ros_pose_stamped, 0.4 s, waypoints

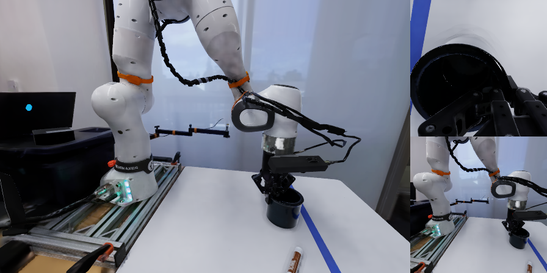R 467 -17 76, 0 0 -100, -96 -27 0, 13. Camera 339 -498 414, -17 95 -28, 98 17 0
pose: {position: {x: 0.4670, y: -0.0169, z: 0.0761}, orientation: {x: 0.797, y: -0.604, z: 0.000, w: 0.002}}
gripper: {position: 0.0127}

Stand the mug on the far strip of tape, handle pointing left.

pose: {position: {x: 0.4676, y: -0.0164, z: 0.0736}, orientation: {x: 0.798, y: -0.602, z: -0.001, w: 0.001}}
gripper: {position: 0.0001}
